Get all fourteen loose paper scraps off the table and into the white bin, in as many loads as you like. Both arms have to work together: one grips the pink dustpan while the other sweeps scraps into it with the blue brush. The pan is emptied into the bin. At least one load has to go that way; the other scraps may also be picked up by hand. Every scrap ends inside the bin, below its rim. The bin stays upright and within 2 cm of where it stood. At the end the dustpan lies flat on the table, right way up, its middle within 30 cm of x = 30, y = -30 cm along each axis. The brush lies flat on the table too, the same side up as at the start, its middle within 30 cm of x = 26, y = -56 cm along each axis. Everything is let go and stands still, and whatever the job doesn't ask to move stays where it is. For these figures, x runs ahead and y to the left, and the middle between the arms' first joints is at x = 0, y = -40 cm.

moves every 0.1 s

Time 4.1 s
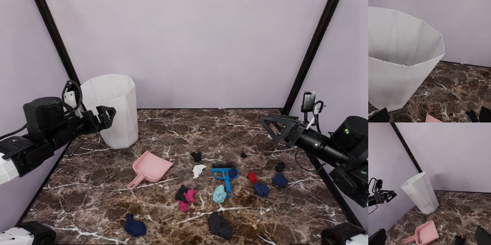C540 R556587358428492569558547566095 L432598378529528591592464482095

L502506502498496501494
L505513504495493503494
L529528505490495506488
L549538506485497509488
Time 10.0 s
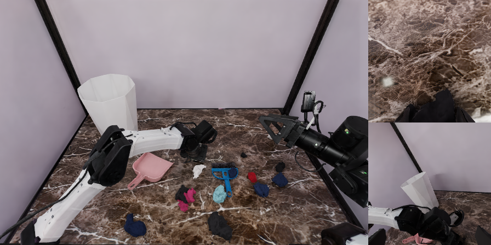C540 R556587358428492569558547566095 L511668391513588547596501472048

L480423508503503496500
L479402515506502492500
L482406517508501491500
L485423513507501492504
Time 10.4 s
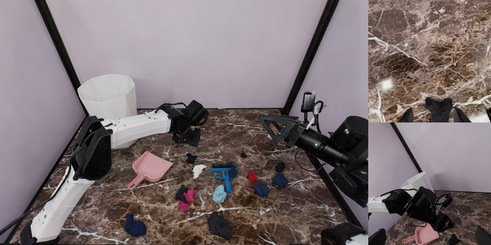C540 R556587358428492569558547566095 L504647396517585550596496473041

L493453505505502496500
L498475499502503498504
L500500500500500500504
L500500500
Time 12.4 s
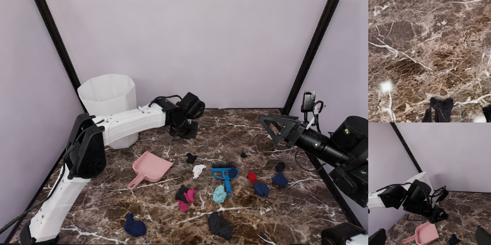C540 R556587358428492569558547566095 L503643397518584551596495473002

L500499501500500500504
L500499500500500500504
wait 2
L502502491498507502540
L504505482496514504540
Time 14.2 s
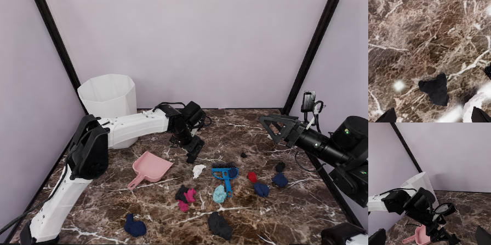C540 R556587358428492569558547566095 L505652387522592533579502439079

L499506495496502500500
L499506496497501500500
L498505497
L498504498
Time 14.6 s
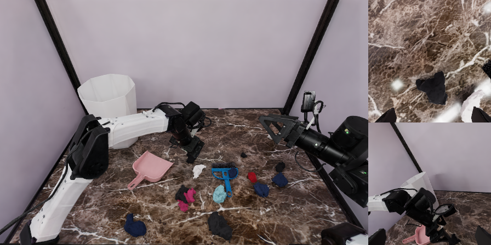C540 R556587358428492569558547566095 L505653386523592530578500438079

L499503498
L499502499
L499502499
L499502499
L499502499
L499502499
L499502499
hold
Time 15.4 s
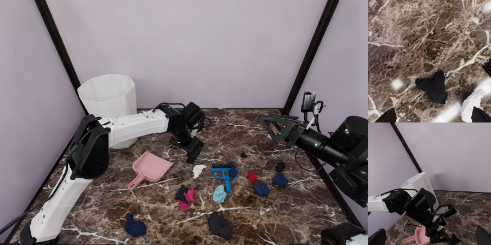C540 R556587358428492569558547566095 L505654385523593529578500438079

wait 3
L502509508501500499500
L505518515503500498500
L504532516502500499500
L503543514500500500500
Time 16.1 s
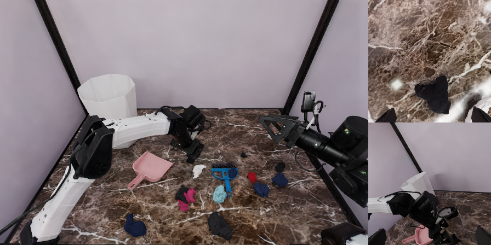C540 R556587358428492569558547566095 L505660387523593529579500438079

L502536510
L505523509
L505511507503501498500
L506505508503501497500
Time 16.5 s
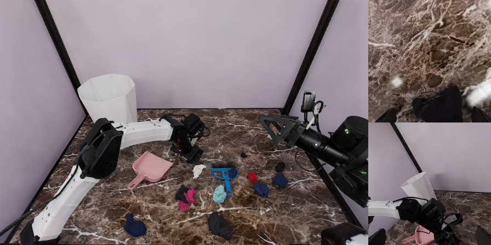C540 R556587358428492569558547566095 L505669388521594528579501439079

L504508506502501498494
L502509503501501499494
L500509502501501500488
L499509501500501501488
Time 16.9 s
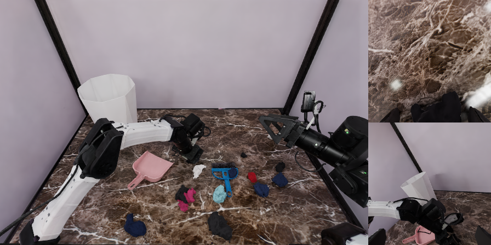C540 R556587358428492569558547566095 L506669389523593530579500439071

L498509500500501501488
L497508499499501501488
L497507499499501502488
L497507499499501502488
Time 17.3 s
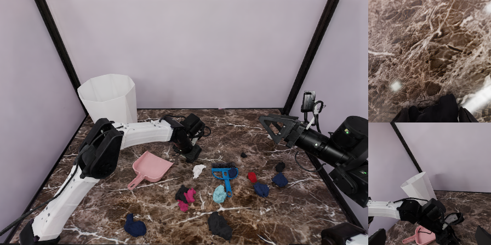C540 R556587358428492569558547566095 L506669390524592531579500439051

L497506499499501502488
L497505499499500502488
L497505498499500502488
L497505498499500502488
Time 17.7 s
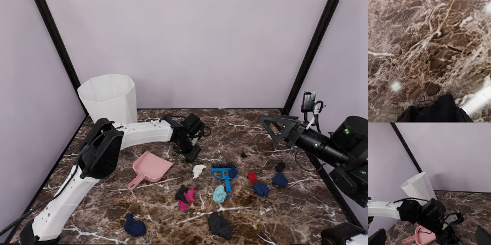C540 R556587358428492569558547566095 L506669390524592531579500438046

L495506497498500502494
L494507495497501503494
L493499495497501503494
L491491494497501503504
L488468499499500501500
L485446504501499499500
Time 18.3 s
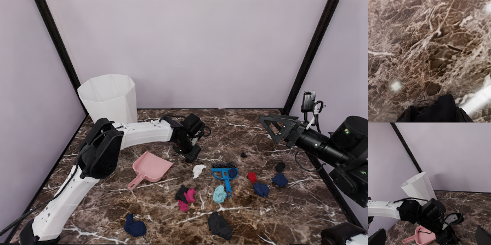C540 R556587358428492569558547566095 L506669390523592531579500438046

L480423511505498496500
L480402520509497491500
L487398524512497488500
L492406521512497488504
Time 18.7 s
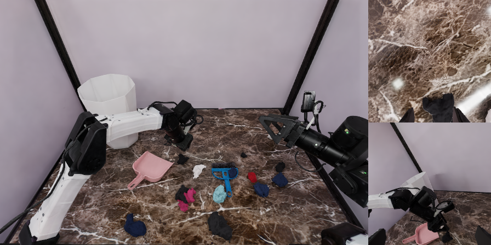C540 R556587358428492569558547566095 L498653393523592533581500442039

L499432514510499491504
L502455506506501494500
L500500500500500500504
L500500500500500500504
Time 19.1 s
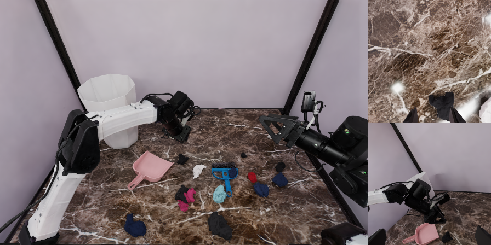C540 R556587358428492569558547566095 L497647395525590535582500442032

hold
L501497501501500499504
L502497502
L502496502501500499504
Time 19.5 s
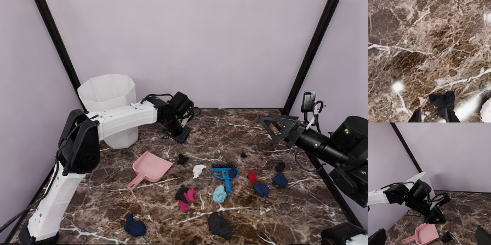C540 R556587358428492569558547566095 L497648394524591535582500442024

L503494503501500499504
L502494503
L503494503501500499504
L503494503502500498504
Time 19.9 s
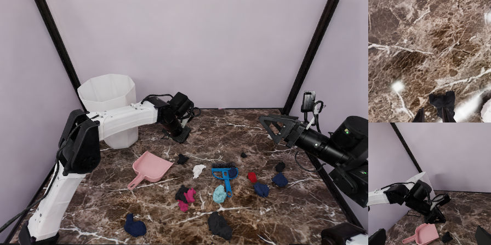C540 R556587358428492569558547566095 L497648394524591535582500442017

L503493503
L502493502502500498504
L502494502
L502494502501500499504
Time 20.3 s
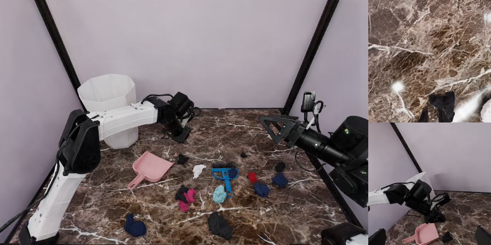C540 R556587358428492569558547566095 L497648395524591535582500442009

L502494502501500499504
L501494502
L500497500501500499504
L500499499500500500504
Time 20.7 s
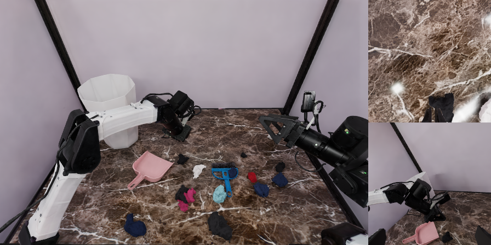C540 R556587358428492569558547566095 L497647395525590536582500443002

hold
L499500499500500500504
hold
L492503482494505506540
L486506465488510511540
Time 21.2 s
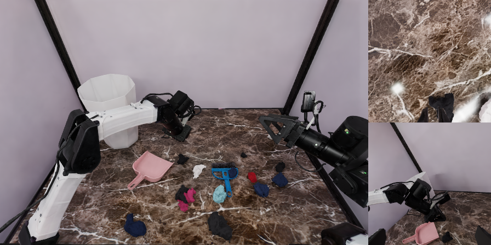C540 R556587358428492569558547566095 L497647394524591535581500442024

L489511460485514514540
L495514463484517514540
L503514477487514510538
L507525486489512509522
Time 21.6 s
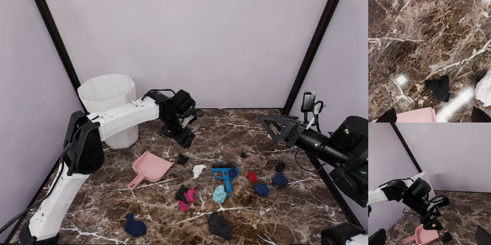C540 R556587358428492569558547566095 L496646389521595524574501433079

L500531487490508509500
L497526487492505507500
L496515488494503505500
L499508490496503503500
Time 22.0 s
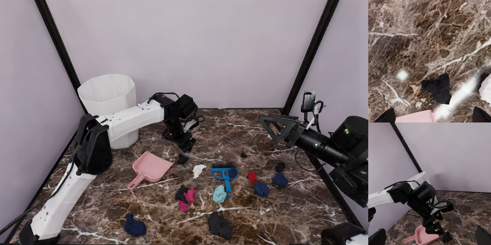C540 R556587358428492569558547566095 L496652388517597519572501430081

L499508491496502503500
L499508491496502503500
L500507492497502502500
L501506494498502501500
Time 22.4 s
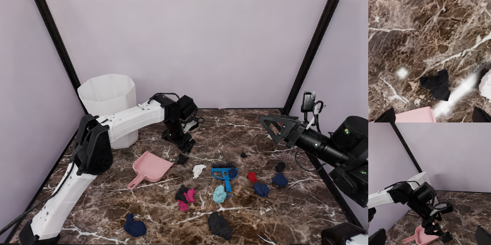C540 R556587358428492569558547566095 L495652386515597517571501429081

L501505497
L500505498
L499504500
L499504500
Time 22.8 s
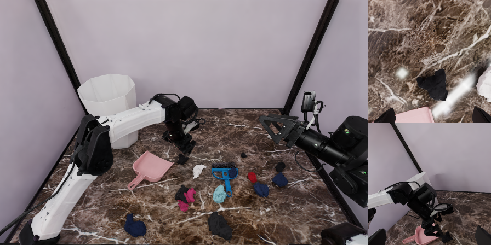C540 R556587358428492569558547566095 L496653386516598516570500428081

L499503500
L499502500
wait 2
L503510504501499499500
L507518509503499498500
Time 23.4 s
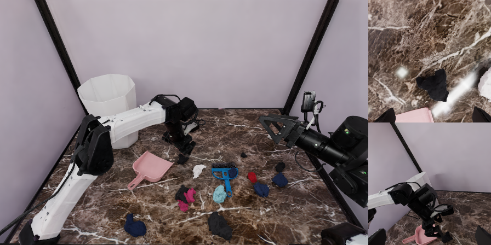C540 R556587358428492569558547566095 L496654386515598515570500428081

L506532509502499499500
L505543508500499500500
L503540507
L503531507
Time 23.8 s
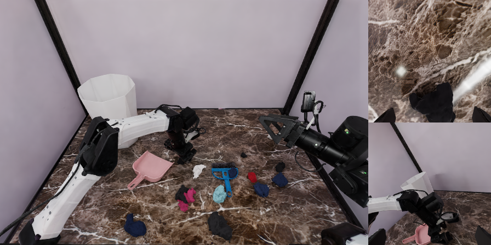C540 R556587358428492569558547566095 L496667386513598513570500428081

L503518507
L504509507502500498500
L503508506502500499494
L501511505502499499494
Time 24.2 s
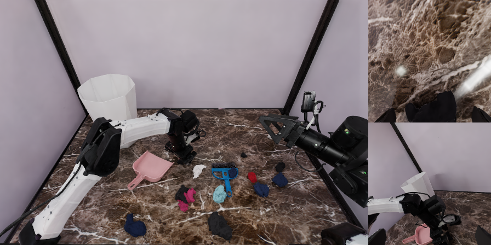C540 R556587358428492569558547566095 L497669386514598514570500428078

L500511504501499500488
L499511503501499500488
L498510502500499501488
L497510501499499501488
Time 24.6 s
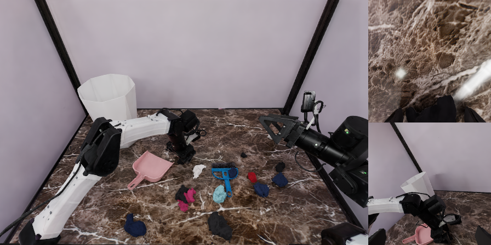C540 R556587358428492569558547566095 L498669387515598515570500428062

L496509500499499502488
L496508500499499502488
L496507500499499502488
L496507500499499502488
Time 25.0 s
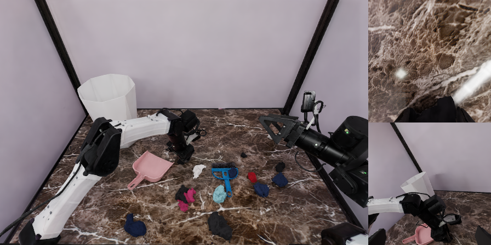C540 R556587358428492569558547566095 L498669387515598515570500428047

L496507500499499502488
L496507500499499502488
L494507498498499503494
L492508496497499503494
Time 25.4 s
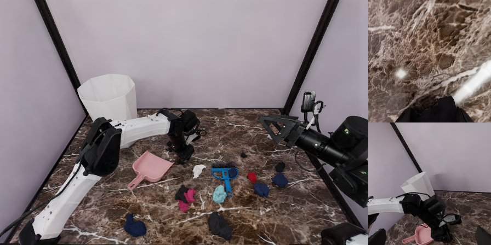C540 R556587358428492569558547566095 L498669387515598515570500428046

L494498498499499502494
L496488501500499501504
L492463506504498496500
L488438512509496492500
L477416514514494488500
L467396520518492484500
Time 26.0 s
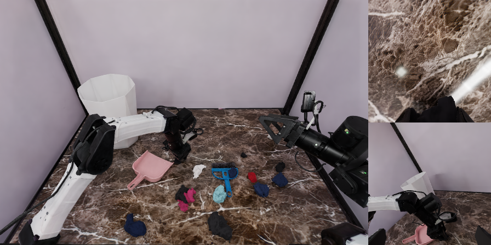C540 R556587358428492569558547566095 L492663386516597516571500430046

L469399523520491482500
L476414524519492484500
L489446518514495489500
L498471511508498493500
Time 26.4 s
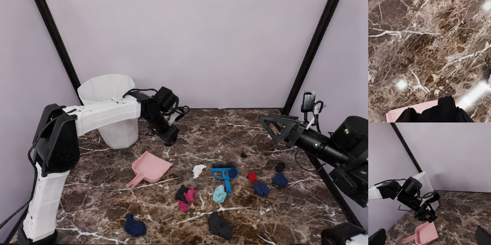C540 R556587358428492569558547566095 L485642391526592530576500435046

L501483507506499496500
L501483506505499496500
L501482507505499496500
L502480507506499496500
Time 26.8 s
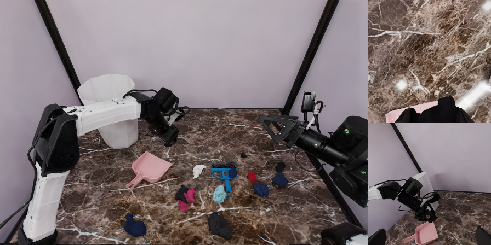C540 R556587358428492569558547566095 L485643391526592530576500435046

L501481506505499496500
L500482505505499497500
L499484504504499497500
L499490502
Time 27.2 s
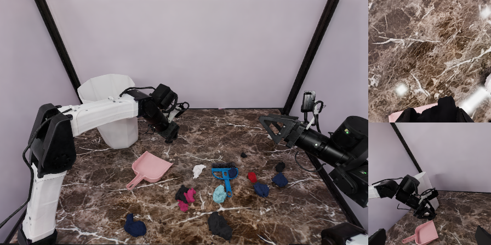C540 R556587358428492569558547566095 L486638392529589534576500435046

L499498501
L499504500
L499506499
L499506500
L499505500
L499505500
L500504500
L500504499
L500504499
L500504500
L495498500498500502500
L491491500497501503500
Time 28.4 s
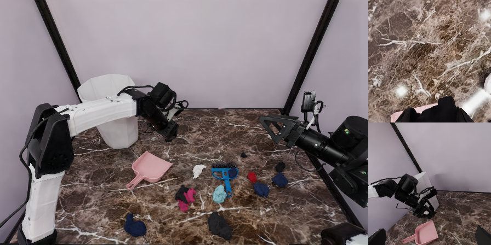C540 R556587358428492569558547566095 L485637392530589535576500435046

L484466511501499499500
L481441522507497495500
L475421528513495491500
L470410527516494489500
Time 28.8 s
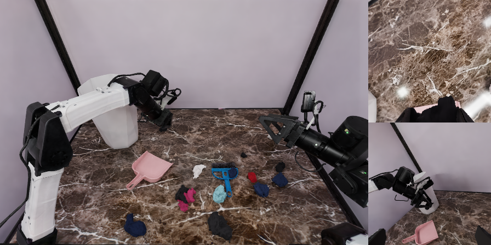C540 R556587358428492569558547566095 L478626400529587540580501440046

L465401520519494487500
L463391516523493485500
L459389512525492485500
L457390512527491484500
